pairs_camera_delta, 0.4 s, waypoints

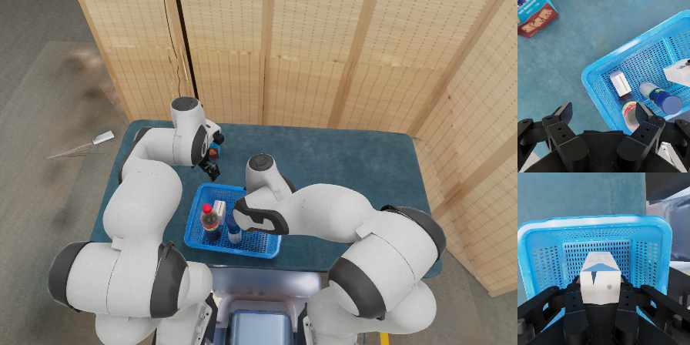R 3 153 1146, -1 56 83, -19 81 -55, 37. L -191 -1 1097, 0 54 84, 79 51 -33, 85. Camera 1203, 2 -55 -84

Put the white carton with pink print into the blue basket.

R: position x=-3 y=+49 z=+33 rotation rx=+0.2 ry=-1.9 rz=-2.2 grip=-37 | L: position x=-18 y=-61 z=+68 rotation rx=-0.5 ry=+7.6 rz=+13.1 grip=-1
